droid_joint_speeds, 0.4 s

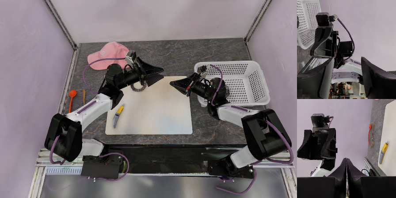R joints 24 92 38 53 -36 86, 320 -16 223, 49 87 0, 4 -2 -100, 0. L joints -21 78 44 34 39 -87, 314 46 302, 52 -86 2, -6 -1 100, 48. Camera -133 5 945, 44 10 -89, 11 -99 -6

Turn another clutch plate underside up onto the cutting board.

[0.00, 0.00, 0.00, 0.02, 0.00, 0.00, 1.00, 0.00, 0.00, 0.00, 0.00, 0.00, 0.00, 0.42]
